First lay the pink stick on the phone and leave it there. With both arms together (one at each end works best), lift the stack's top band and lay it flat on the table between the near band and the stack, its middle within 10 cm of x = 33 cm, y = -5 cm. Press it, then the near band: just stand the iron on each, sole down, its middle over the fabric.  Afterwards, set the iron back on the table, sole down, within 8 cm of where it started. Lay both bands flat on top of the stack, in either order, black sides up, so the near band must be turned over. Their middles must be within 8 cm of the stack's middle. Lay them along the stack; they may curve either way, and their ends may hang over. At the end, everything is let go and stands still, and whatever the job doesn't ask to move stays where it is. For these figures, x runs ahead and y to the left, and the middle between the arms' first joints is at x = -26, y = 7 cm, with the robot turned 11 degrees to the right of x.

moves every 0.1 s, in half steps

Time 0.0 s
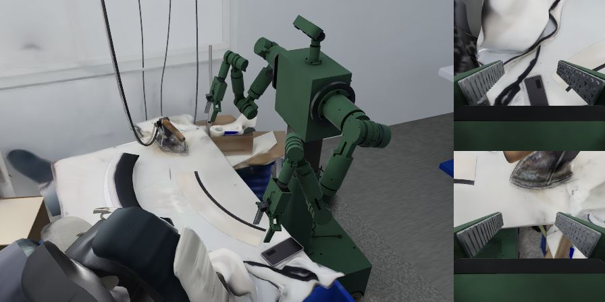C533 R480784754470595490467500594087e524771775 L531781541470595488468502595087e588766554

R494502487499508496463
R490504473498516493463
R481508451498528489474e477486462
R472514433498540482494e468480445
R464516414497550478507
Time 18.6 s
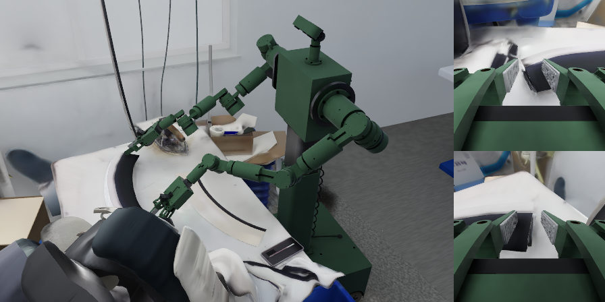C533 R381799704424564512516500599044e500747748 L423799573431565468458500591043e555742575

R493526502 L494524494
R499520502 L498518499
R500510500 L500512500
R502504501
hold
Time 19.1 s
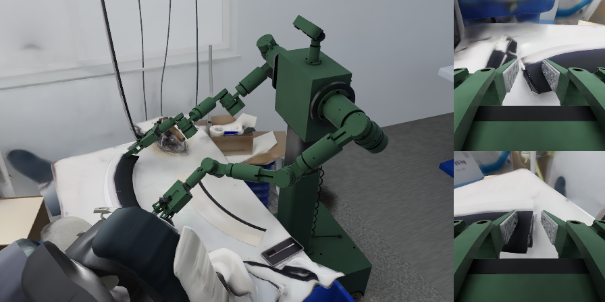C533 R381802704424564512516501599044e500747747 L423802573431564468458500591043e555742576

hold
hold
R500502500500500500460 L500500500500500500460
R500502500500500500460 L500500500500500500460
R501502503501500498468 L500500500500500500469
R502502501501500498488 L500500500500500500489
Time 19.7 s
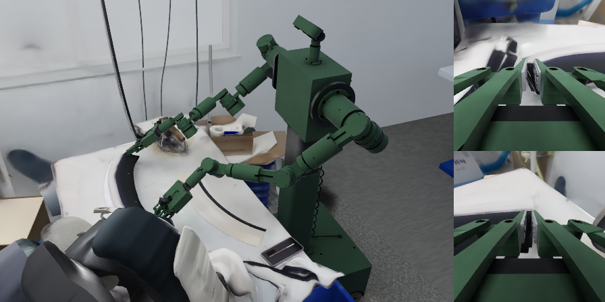C533 R381802705424564512516500599009e500747747 L423802573431564468458500591011e555742576

R500500500500500500491 L500500500500500500489
R500500500500500500491 L500500500500500500489
R500502500500500500491
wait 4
R504478499 L504478501
R508456496 L509456503
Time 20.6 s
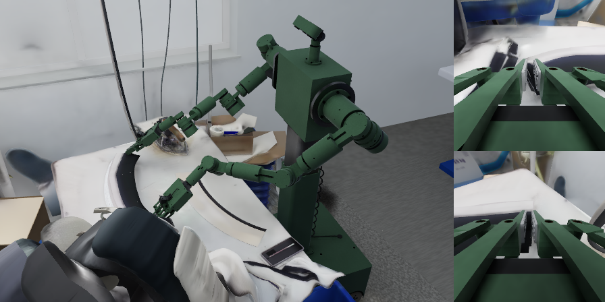C533 R382800704425565512516500599009e500747748 L424798573431565468458500591011e555742575

R509438493 L514440503500498500490
R511428493 L518432504
R523436489499496502491 L537436504499496502490
R537444485499494502491 L556446503499494502490
R550470485500494500491 L575474503502494501490
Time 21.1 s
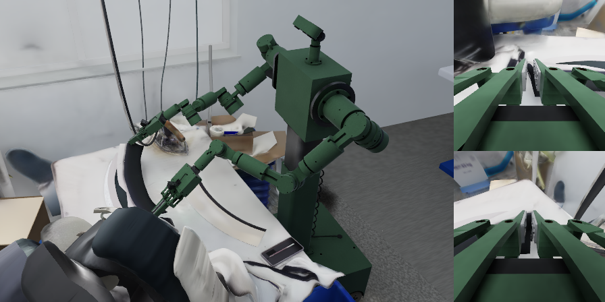C533 R389784702424564510513500599009e500748751 L435783574432564465454500589011e559747572

R556490484500492500491 L590494502502494501490
R560504485500492500491 L597508500500492500490
R560510485498492499491 L597512500500492500490e557562511
R560512485500490500491 L595516501501494498490e562560517
R560512485500492500491e537536509 L597520502501492498490
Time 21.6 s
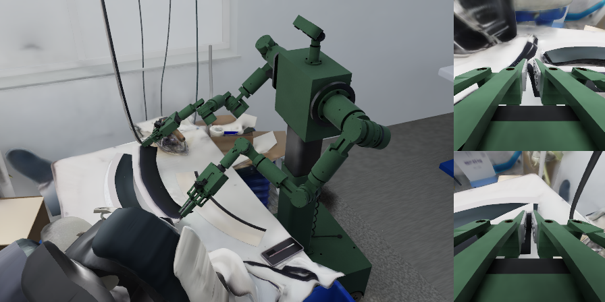C533 R406785697424565504505500600009e506756756 L462784574435564460448500585011e574762572

R556524485500494500491e540536507 L589526501500492500490
R554534485500492500492 L582536501500494500490
R543546492500494500491 L568550498500496500490e572546519
R534558495500496500492 L555562500501496498490e574544526
R523566495 L542572500
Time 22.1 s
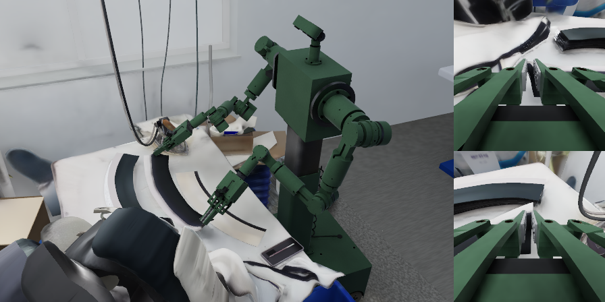C533 R418797694424565499499500600009e515764759 L480796573437564457443500582011e591773574

R513570498 L526572498
R512570502 L522572497500498500490e552522514
R510570501500498500492 L520572498e552520522
R506556502 L515560499
R502542505 L508544496
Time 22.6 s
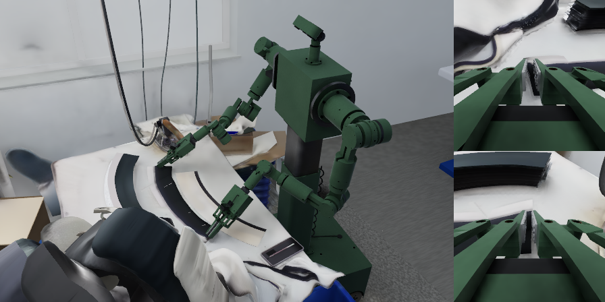C533 R420815694424565498498500600008e521768762 L484814573437564456443500582011e602778576

R499520502 L503522497
L503504499e506502513
Le504502512
hold
hold
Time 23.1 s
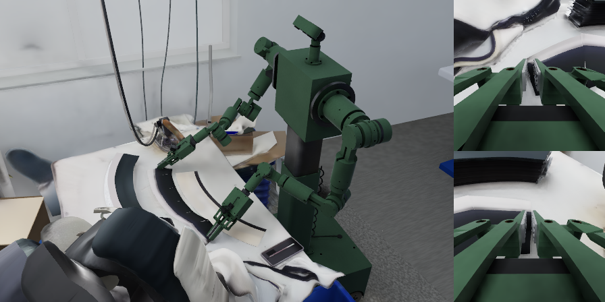C533 R420816695424565499498500600008e521768762 L485816573437564456443500582011e603778576

hold
hold
hold
hold
hold
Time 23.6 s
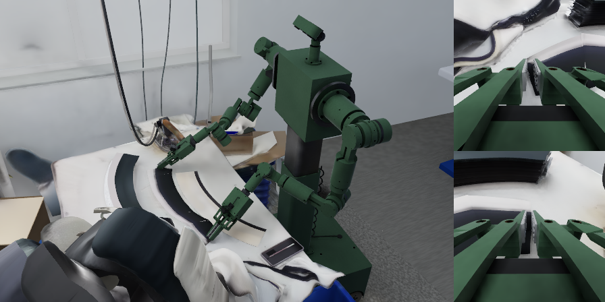C533 R420816694424565499498500600008e521768762 L485816573437564456443500582010e603778576

hold
hold
hold
hold
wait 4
R500500500500500500540 L500500500500500500535
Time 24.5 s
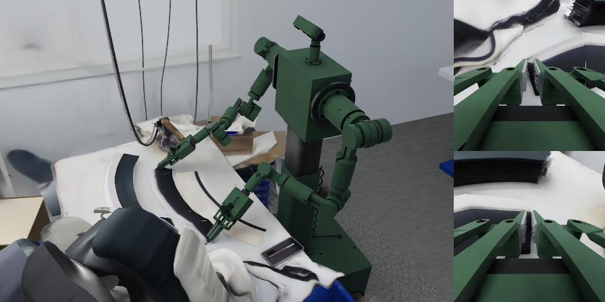C533 R420816694424565499498500600011e521768762 L485815573437564456443500582012e603778576

R500500500500500500540 L500500500500500500535
R500500500500500500540 L500500500500498500530
R500500500500500500528 L500500500500498500510
R500500500500500500514
R500500500500500500506
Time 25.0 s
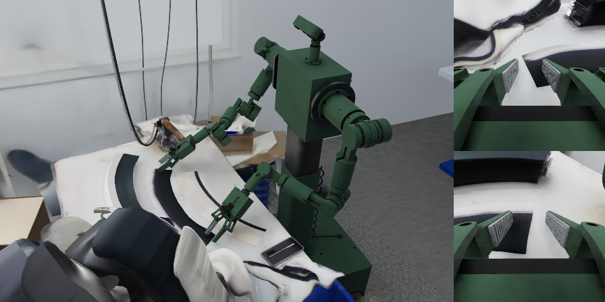C533 R420816694424565499498500600060e521768762 L485816573438564456442500582044e603778577

hold
hold
hold
R502476501497502497500 L505488504
R504452499493504491500 L508474507
R504430495488508487500 L511470510
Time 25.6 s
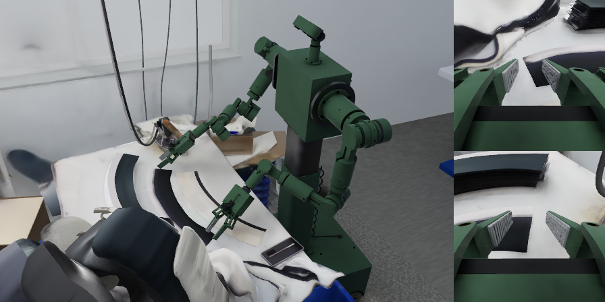C533 R421809695427568498501504600060e519767761 L486812574438564455442500581044e603778578

R506412496486510485500 L513466511e512504527
R507406498484510484500 L512468508e512504532
R506404500482510483500 L512474508
R509412522479512476500 L506486506
R514420545474516470500
